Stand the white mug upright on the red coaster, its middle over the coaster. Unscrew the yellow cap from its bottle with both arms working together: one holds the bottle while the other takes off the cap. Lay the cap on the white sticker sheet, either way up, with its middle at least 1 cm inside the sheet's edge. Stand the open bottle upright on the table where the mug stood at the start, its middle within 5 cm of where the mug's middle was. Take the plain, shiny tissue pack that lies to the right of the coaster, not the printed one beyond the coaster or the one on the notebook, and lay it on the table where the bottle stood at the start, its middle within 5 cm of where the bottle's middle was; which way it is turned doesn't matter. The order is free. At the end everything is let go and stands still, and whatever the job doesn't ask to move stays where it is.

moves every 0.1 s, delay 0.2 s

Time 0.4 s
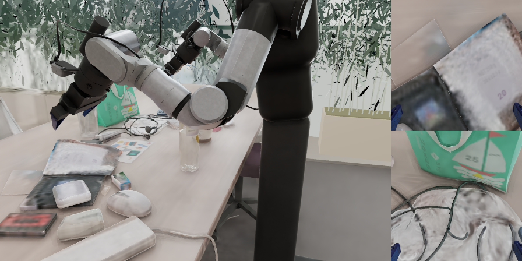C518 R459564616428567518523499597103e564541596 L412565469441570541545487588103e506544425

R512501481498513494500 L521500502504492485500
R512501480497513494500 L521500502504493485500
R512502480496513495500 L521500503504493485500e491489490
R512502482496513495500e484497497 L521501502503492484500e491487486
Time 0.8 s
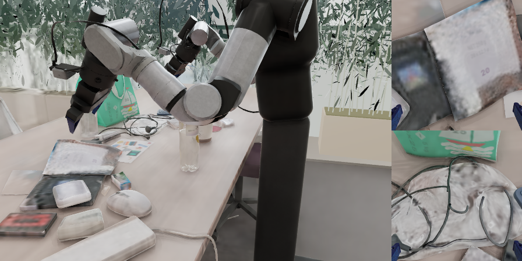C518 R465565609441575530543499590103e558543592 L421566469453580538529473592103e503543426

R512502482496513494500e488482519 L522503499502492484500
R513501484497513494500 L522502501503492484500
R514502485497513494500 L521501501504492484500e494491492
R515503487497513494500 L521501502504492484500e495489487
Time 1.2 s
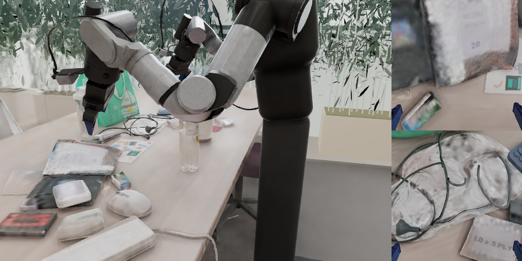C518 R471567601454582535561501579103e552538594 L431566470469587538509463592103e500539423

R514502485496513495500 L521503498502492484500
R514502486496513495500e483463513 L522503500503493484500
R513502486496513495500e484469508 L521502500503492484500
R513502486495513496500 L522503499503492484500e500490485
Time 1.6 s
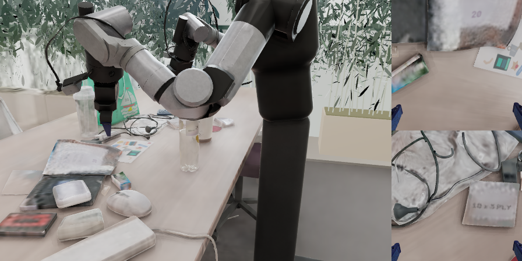C518 R478568594469588537577501564103e546520607 L440567471485590542488456589103e498536420

R513502485495514496500 L523504499503492484500
R513503485494514496500e490484501 L522504499503492484500
R513502485494513498500 L522503500503492484500e503495489
R514503485494514498500 L522503498503492483500e504494487
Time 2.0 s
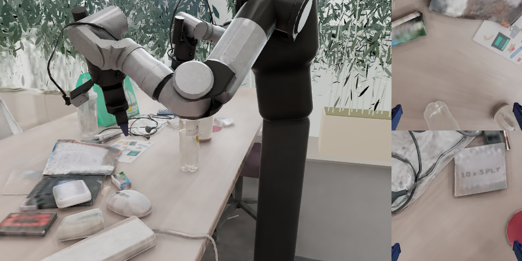C518 R485570587483592534589500546103e541512609 L450567472501589547467456584103e499533415

R514504482493514498500e497494500 L523504499503492483500
R513503483493514498500e498493502 L522504500503491484500
R513502485494514499500 L523502501504492484500e508498488
R513503484493513499500 L522502500504492484500e509494484
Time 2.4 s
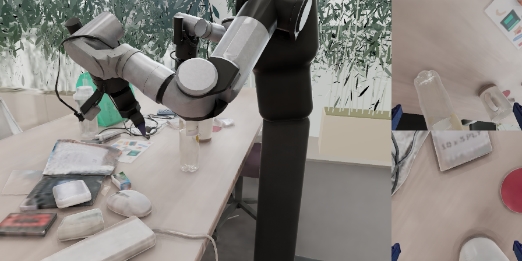C518 R491571580493596528597500526103e540510609 L459568472516584553447462576103e501532412

R515504483492513499500 L522504497502492483500
R514504482493514500500e506490507 L523504499503492483500
R514505482493514500500e507485509 L523503501503492483500
R513504485494513500500 L522502500503491483500e513495484
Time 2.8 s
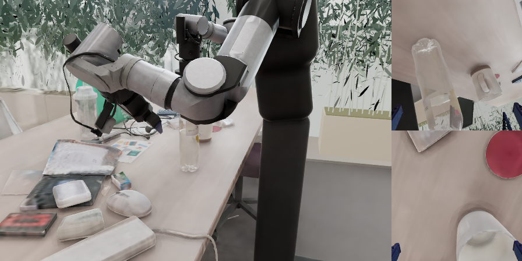C518 R497573574499598518600500504103e541510610 L468569473528575560430473566103e505532408

R508502491496507500500 L512501500502495491500e507487481
R508502492496506501500 L512505497500496492500
R509502490495509501500e508487508 L515502501502495490500
R510503489495509501500e507484508 L515502500503495490500
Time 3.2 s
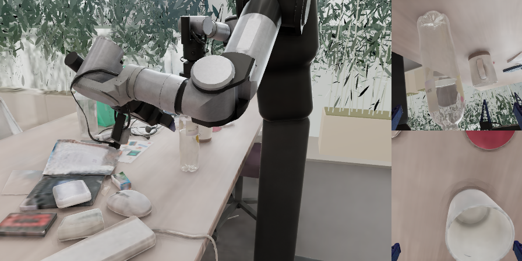C518 R501574568501599510599500488103e544507612 L475569473535566567420484558103e509531403

R504501496499504501500 L507500500502497494500e503488487
R505501495499503500500 L505501500501497495500e500483486
R504501494498505501500 L508503498500497495500
R505501494497504501500e505493504 L510503500501497494500
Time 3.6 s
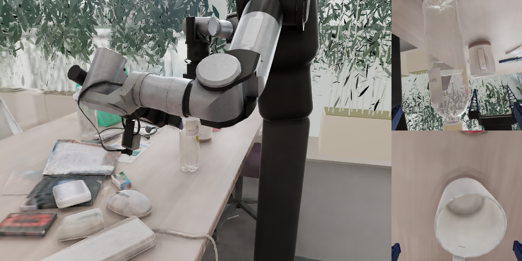C518 R505575565501600505598500478103e547504615 L480569474538559571415491552103e512530401

R505501495497504501500e505492504 L508501501501498494500
R505501496498504500500 L507500501501498494500e502493494
R505502495498504500500 L508501500501497494500e503491492
R503501497499503500500 L505502498500498497500
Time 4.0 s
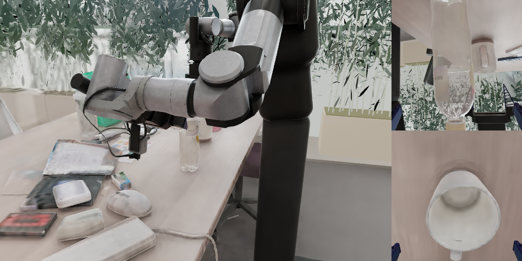C518 R506575563500600501596500472103e548502616 L483569474540555574413497549103e514528398

L502501499
hold
hold
R500511500 L506503509
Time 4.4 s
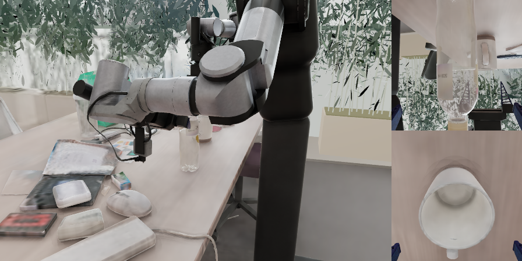C518 R508576562500600500595500468103e549503616 L484570474540553575412500547103e515527397

R501522500 L511506518
R504528499 L516509523
R502528500 L516510523
R502529499 L515512522
R502529499 L514514522
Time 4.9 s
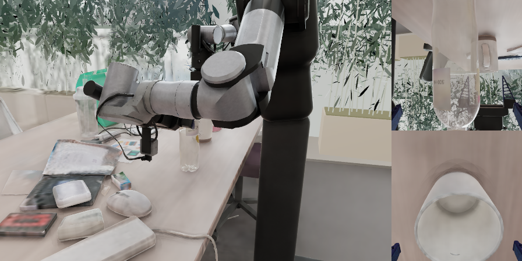C518 R507584562499600500595501468103e550507615 L488572481540553575412500547103e516529398

R503517499 L509509513
R502505500 L508507511
L507509513
L509508514
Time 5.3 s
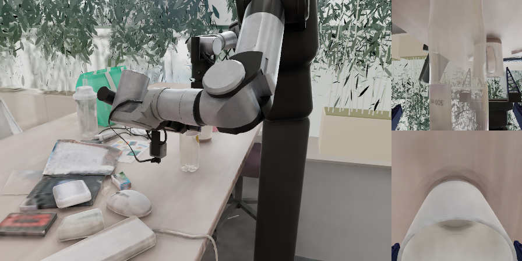C518 R508593562500600500595500468103e551511614 L492577488540553575412500547103e518533400

L505504508
L504503507
L504505508
L505504508
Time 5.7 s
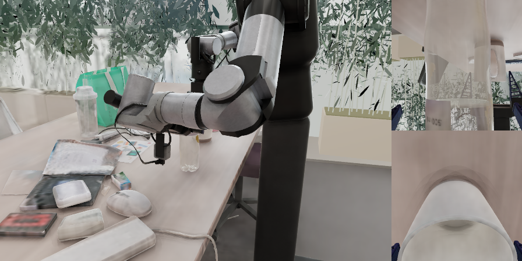C518 R508593562500600500595500468103e551511614 L495580492540553575412500547103e518535402

L504503507
L503503507
L503503507
L503504507
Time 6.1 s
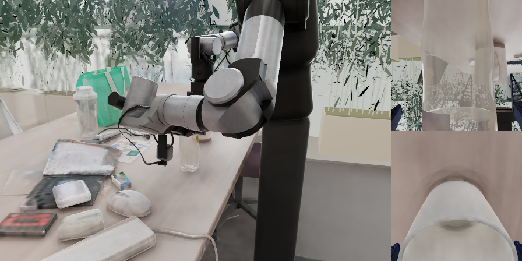C518 R508593562500600500595500468103e551511614 L496582495540553575412500547103e519536403

L503502505
L501500502
hold
hold
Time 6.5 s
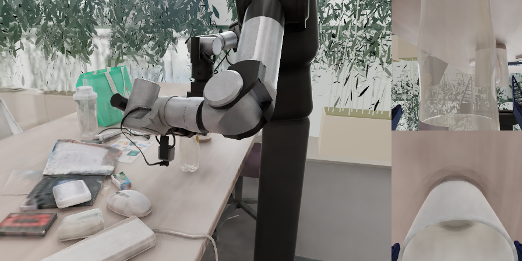C518 R508593562500600500595500468103e551511614 L497583496540553575412500547103e519537404

hold
R500500500500500500460 L500500501500500500460
R500500500500500500460 L500500501500500500460
R500500500500500500460 L500500501500500500460
R501500500500500500460 L500500500500500500460
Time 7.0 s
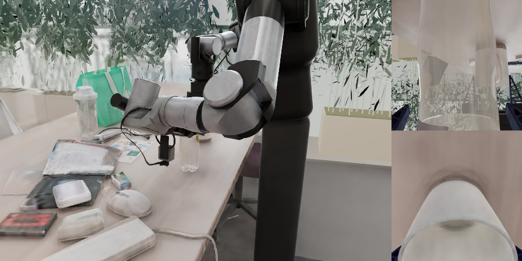C518 R508593562500600500595500468089e551511614 L497583496540553575412500547080e519537404

R501500500500500500460 L500500500500500500460
R500500500500500500460 L500500500500500500460
L500500500500500500460
R500481500 L500490500
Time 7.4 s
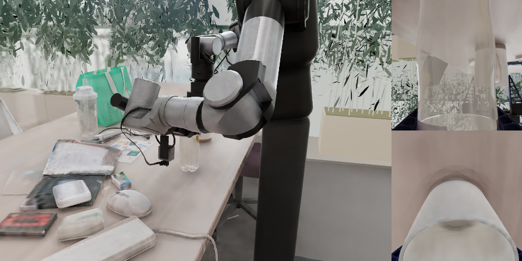C518 R508593562500600500595500468088e551511614 L497583497540553575412500547062e519537404

R500462500 L500480500
R494471501 L500484500
R495490501 L500494500
hold
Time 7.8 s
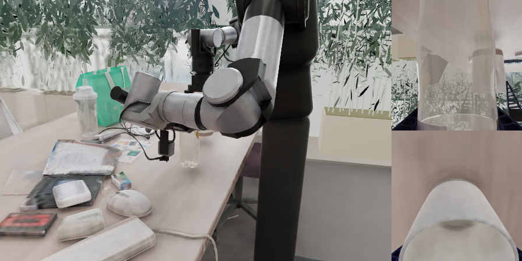C518 R509585562501600500595499468088e550507615 L497579497540553575412500547062e518536403

R499499501
R499499501
R499499501
hold
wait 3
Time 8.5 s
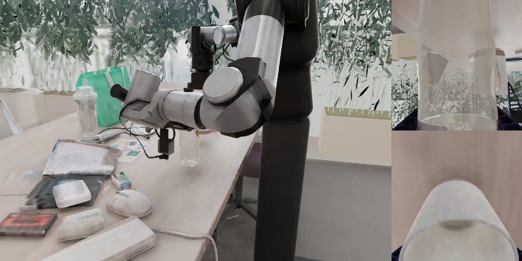C518 R508584562500600500595500468088e551506616 L497578497540553575412500547062e518536403

R501499507 L503500511500501500490
R504499513 L505500522500502500490
R507501516 L506499528
R507501515 L506499527501503501490
R507501515 L507499527500503500490
R507501515 L505499528500502500490
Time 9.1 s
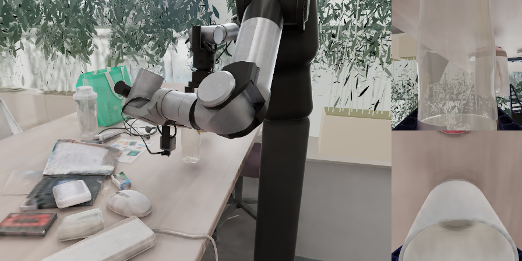C518 R509583567500600501595500469088e555503618 L498578505542553574413500549062e515538407

R508501516 L505500528501502501490
R507501516 L505500528501502501490
R507501516 L506499528500503500490
R507501516 L505499527
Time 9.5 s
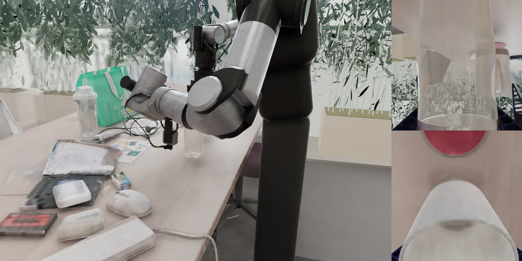C518 R511583574500600500595500469088e560500620 L500578516544553572414500552062e511541414

R507501517 L505500527501502500490
R507501516 L506501527501502500490
R507501516 L506500528500502500490
R507501516 L505499528500503501490
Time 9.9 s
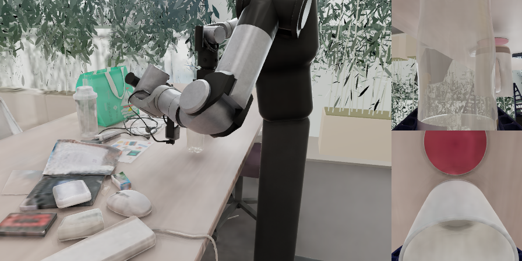C518 R514583581500600500595500469088e566496622 L502578526546553571416500554062e507544423

R507501517 L505499528
R507501517 L505500528500502500490
R506501517 L506500528
R506501516 L505500527500502500490
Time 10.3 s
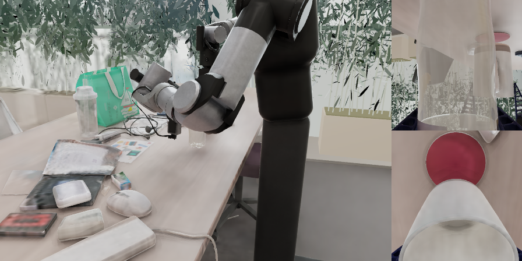C518 R516583588500600500595500469088e571492623 L504578537548553570418500557062e504545432

R507502516 L506500527501503501490
R507504516 L506500528
R506508513 L506499526500502500490
R504511509 L505500523
